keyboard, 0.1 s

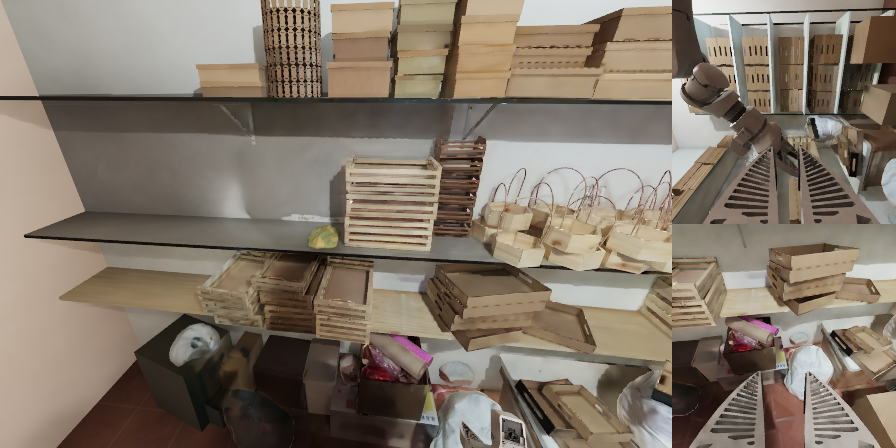R 327 696 372, 22 65 73, 96 0 -29, 54. L 110 661 211, 99 -4 13, 3 100 1, 29. Base. Head 0 24. Camera 935, 0 41 91, 100 0 0

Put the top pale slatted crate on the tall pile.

L> x1 B 4 -3 0.5
